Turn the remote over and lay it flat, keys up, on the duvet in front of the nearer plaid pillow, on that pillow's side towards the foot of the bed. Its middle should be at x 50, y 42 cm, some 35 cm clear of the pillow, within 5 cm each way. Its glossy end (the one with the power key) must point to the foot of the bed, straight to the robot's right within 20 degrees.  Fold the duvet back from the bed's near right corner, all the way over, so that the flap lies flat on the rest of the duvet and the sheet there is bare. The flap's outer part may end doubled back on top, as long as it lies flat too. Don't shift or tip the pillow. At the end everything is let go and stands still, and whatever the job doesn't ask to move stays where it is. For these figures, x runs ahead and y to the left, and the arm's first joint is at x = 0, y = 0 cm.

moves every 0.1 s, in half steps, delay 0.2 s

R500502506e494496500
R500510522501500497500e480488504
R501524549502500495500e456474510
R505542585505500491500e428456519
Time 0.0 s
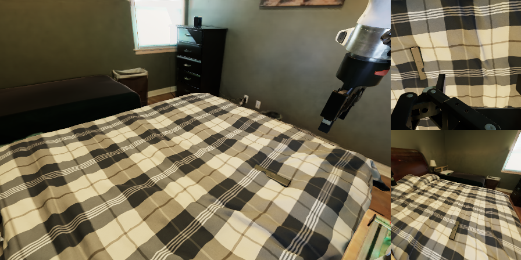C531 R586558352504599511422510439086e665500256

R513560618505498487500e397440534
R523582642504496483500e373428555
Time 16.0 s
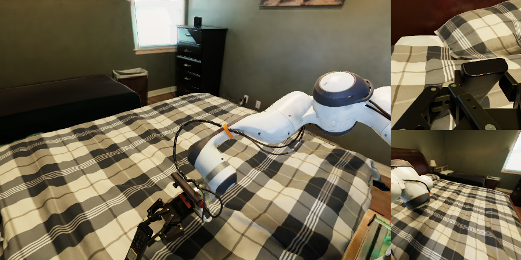C531 R470643330423520439438500579050e604551375

R566578538518496475490
R560582529518498475490
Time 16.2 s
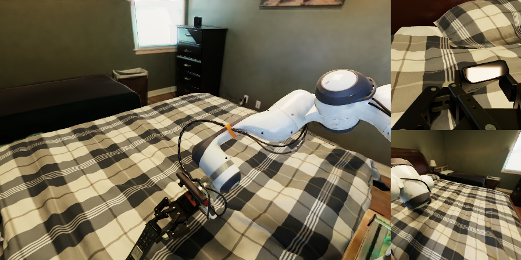C531 R474648334424525440438499579050e605550376

R553586523518498475490
R546588516518496475490
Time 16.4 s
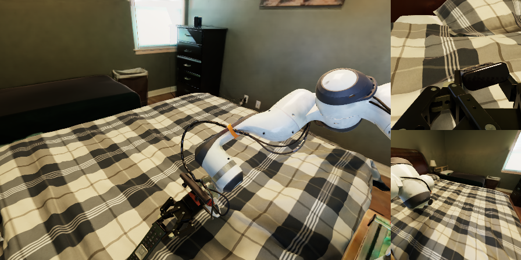C531 R478654337425530441438499579050e606550376

R537588511518496475490e463492483
R525576509515498479460
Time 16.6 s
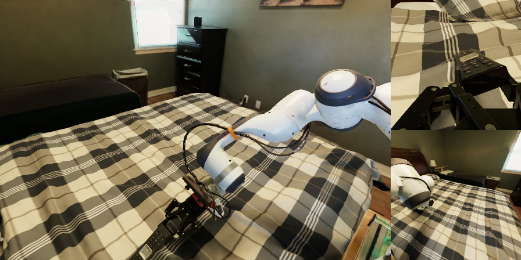C531 R481659339426535442438499579048e605550376

R516566506511498480460
R510548502509498485460
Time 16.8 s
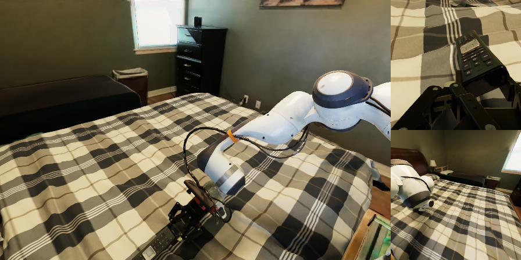C531 R484667340429542444438499578046e603551375

R505536502506500489460
R503524501503500492460
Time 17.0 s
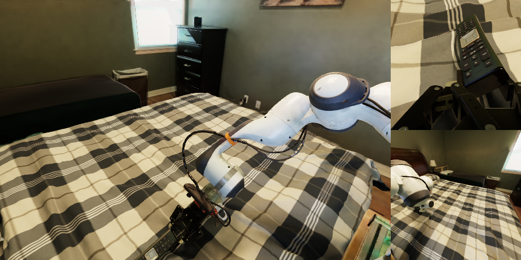C531 R485672341431546445437499578043e601551374

R502518499501500493460
R502512499500500494535
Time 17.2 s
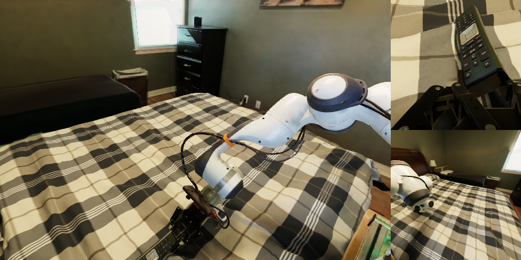C531 R486673341431547445437498578042e600551373

R501510497500500494535
R501506497498500496536
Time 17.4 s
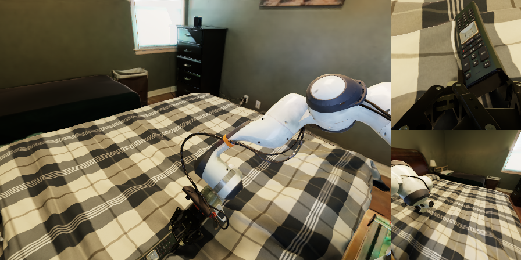C531 R486674341432548445437499578042e599552373

R501504497498502496528
R504480498502502490519
